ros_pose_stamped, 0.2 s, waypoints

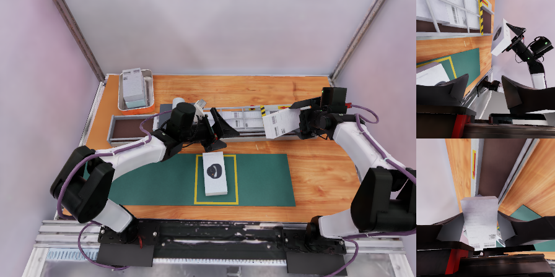R 401 -265 144, 65 6 -76, -72 -25 -64, 79. L 291 -21 171, 40 -83 -40, 0 -43 90, 86. Camera -111 20 855, 50 4 -86, 5 -100 -2
right_pose: {position: {x: 0.4013, y: -0.2645, z: 0.1437}, orientation: {x: -0.749, y: 0.563, z: -0.258, w: 0.237}}
right_gripper: {position: 0.0790}
left_pose: {position: {x: 0.2914, y: -0.0214, z: 0.1711}, orientation: {x: 0.828, y: 0.110, z: 0.170, w: 0.522}}
left_gripper: {position: 0.0858}

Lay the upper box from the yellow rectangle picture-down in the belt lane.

right_pose: {position: {x: 0.4028, y: -0.2909, z: 0.1369}, orientation: {x: -0.754, y: 0.603, z: -0.236, w: 0.106}}
right_gripper: {position: 0.0666}
left_pose: {position: {x: 0.2710, y: 0.0053, z: 0.1250}, orientation: {x: 0.884, y: 0.126, z: 0.187, w: 0.409}}
